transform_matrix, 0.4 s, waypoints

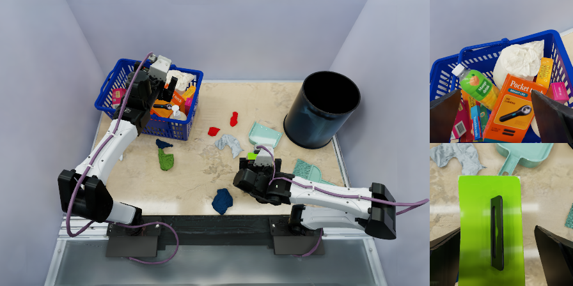R 182 -155 144, 83 -5 -56, -3 -100 5, 89. L 457 210 326, 96 -14 -22, -21 -92 -33, 89. Camera -163 9 978, 48 -1 -88, 0 -100 1
right matrix: 0.559 -0.030 0.829 0.182 0.025 -0.998 -0.053 -0.155 0.829 0.050 -0.557 0.144; gripper: 0.089
left matrix: 0.159 -0.211 0.965 0.457 -0.368 -0.919 -0.140 0.210 0.916 -0.332 -0.223 0.326; gripper: 0.089

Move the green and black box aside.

right matrix: 0.574 -0.018 0.819 0.183 -0.011 -1.000 -0.015 -0.144 0.819 0.000 -0.574 0.143
left matrix: 0.158 -0.210 0.965 0.457 -0.368 -0.919 -0.140 0.210 0.916 -0.332 -0.223 0.326
